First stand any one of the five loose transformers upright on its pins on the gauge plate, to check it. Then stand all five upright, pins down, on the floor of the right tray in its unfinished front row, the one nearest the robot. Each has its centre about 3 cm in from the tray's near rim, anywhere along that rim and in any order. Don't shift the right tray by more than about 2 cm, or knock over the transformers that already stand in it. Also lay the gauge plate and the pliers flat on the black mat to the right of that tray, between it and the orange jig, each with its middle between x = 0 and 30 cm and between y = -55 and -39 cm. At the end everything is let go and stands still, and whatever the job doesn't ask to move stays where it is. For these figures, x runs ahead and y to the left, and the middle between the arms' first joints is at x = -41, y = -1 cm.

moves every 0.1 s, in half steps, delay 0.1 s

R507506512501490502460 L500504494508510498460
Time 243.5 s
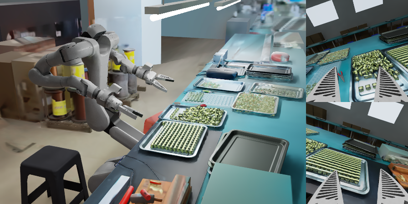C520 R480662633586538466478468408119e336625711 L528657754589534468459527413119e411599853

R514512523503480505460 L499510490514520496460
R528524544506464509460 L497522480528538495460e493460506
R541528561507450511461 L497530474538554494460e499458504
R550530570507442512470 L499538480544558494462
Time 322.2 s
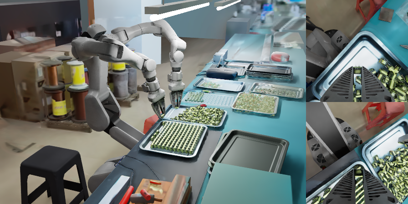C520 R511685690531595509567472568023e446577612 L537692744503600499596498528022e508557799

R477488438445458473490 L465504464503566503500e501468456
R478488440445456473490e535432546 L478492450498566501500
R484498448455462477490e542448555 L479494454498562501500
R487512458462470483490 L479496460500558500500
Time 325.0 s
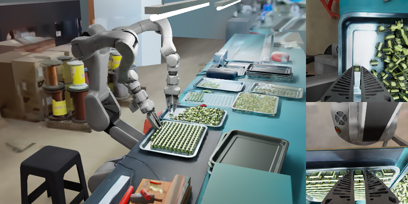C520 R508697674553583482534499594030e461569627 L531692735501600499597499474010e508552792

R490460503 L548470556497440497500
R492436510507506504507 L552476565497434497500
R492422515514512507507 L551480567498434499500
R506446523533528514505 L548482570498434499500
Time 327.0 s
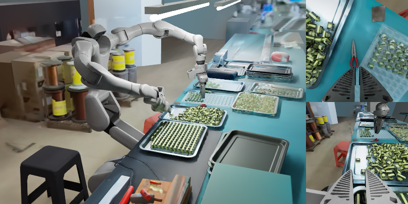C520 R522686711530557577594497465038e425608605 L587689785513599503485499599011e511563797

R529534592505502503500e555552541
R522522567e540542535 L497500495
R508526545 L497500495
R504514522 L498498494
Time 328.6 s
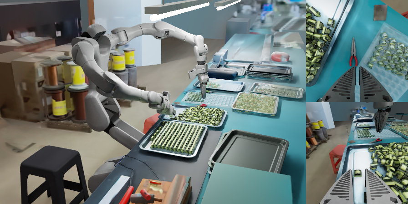C520 R529698730532555577593498463038e437621616 L587689785513599503483499599011e511563796

R500512508
R497506505
R496502501
R496502501
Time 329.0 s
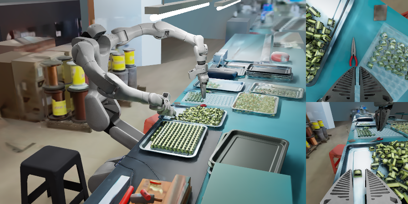C520 R529700731532555577593499463038e438622617 L587689785512599503484499599011e511564796

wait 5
R500500500500500500477 L502518499
R500500500500500500477 L505538497
R500500500500500500489 L506546500
R500500500500500500493 L505546505
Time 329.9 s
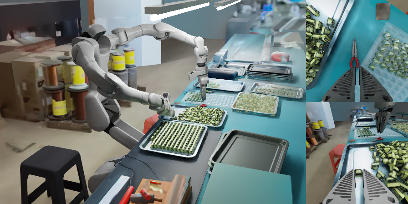C520 R529700731531555577593499463023e438622617 L587695784512599503484499599011e512566794

R500500500500500500493 L503538505
R500500500500500500493 L503530505
L505524505
L505520505
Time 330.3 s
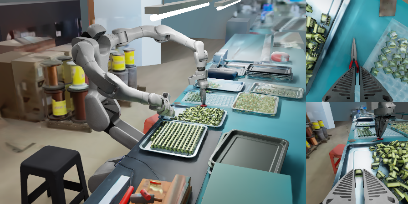C520 R529700731531555577593499463023e438622617 L587701784512599503484499599011e513570793

L505512505
L505506505
L505502505500500500488
L505502505500500500488
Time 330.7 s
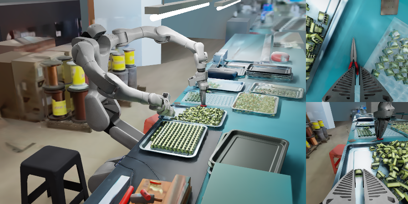C520 R529700731531555577593499463023e438622617 L587702784512599503484499599008e514571792

L503502503502500499492
L502502501501500498492
L502500501499500498492
hold
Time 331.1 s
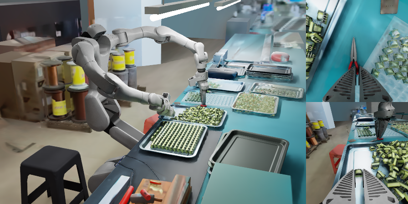C520 R529700731531555577593499463023e438622617 L587702784512599504484498599008e514571792

hold
L501502504
hold
hold
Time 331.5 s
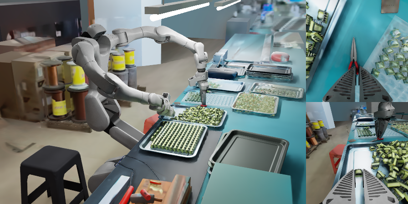C520 R529700731531555577593499463023e438622617 L588702784512599503484499599008e514571792

hold
R497480495 L499478502
R495460489 L499458502
R492426471493496498490 L497414497500498500492
R489402457488490495490 L496382493
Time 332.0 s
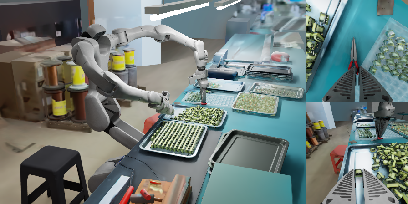C520 R527694729530557577594498465023e437617614 L587695785512599504483498599008e511566796

R488426447469476484490 L467402469498478499492
R487464443452464476490e521434486 L433438452498460499492
R483484444446460475490e531438498 L411468439498452499492e450460584
R484488446446460475490 L410482435497450497492e459474563
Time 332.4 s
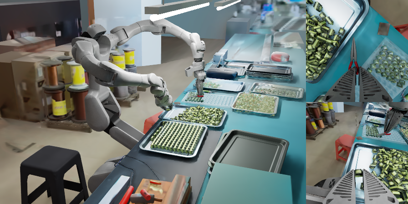C520 R523685720524571566597481486023e439605610 L577682779511599507466497594008e506556804

R482490447446458475490 L404494437498450499492
R482488449445456473490 L405494438498450501492
R483488451445456473490 L405496438498450501492
R483488451445456473490 L404498443500450500492
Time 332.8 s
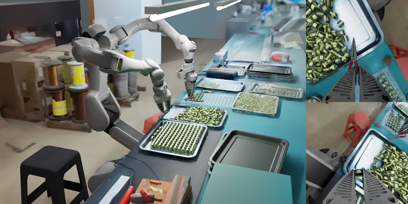C520 R518685708522590538589466531023e446591612 L556681765508599509432499573008e501551810

R484486448443458474490e533436522 L403498441502450499492
R483486451443458474490e534438528 L404500443502452499492e513480457
R477492452446458475490 L404516449502454499492e523500453
R479490452446456475490 L411526453502456499492
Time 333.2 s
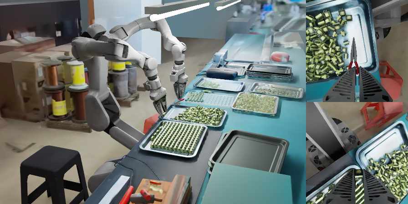C520 R513685697531595509568471568023e453577618 L538681751506599510411500545008e503551805

R483488451446456475490 L437564480503472503492
R483486453443456474490 L463594502505488503492
R487498460453462477490 L479578506503496503492
R492512469462470483490 L485554506
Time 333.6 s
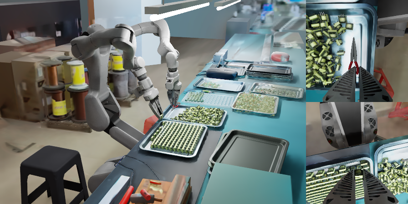C520 R509685687548587486541492591023e461566629 L530694747504599512406500534008e508558799

R502524483479484491490 L494526502
R505528497493494496490 L496510499e501492487
R506518500 Le499486490
R502506501 L503494497
